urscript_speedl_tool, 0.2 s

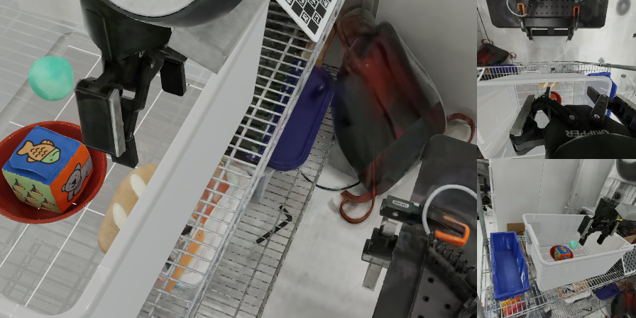R -76 489 375, 1 100 -9, -39 -8 -92, 88. Camera 813, 0 82 57, 100 0 0

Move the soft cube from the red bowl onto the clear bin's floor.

speedl(in_tool([-0.083, -0.022, 0.034, 0.06, -0.06, 0.03]), a=5)
rq_move(0)
